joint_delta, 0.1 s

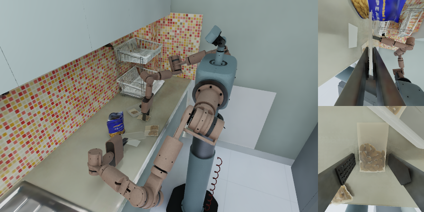R joints -27 94 23 -58 49 90 51, 481 -86 25, 13 2 -99, 6 -100 -1, 67. L joints -107 -42 122 -88 -123 62 -6, 431 295 129, 11 -94 -33, 15 -31 94, 5. Camera -70 995 951, 31 -76 -56, -93 -38 0

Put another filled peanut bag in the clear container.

R498499499500500498498501 L500500500500500500500495
